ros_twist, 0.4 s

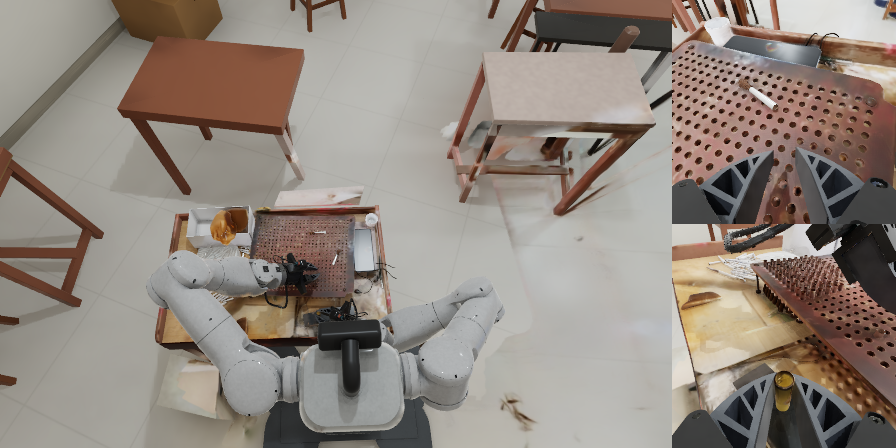R 246 90 59, 46 76 -46, 86 -51 0, 11. L 390 99 90, 30 -67 -68, -93 -35 -6, 27. Camera -95 13 1379, 46 1 -89, -3 -100 -2

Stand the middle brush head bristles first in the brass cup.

right_twist: {linear: {x: 0.000, y: 0.000, z: 0.000}, angular: {x: 0.00, y: 0.00, z: 0.00}}
right_gripper: {position: 0.000}
left_twist: {linear: {x: 0.261, y: -0.030, z: 0.014}, angular: {x: 1.22, y: 0.28, z: -0.41}}
left_gripper: {position: 0.042}
